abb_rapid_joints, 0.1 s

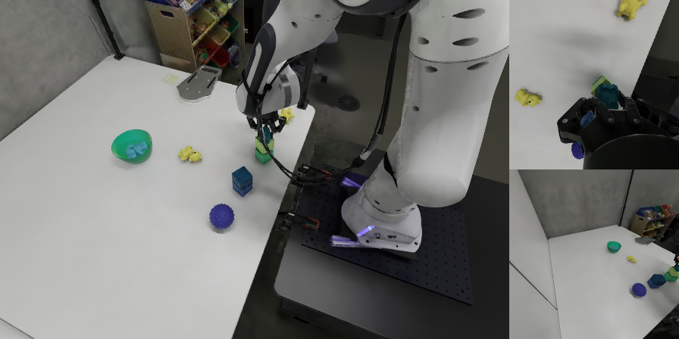R joints -6 22 -19 -145 25 163 -146, 389 -218 125, -1 0 -100, -99 -15 1, 47. Camera 216 395 838, 18 -52 -83, -94 -34 1
MoveAbsJ [-5.8,22.2,-18.8,-144.6,25.2,163.5,-145.7], vmax, fine, tool0;
g_MoveTo 47.3;

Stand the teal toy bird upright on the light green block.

g_MoveTo 41.3;
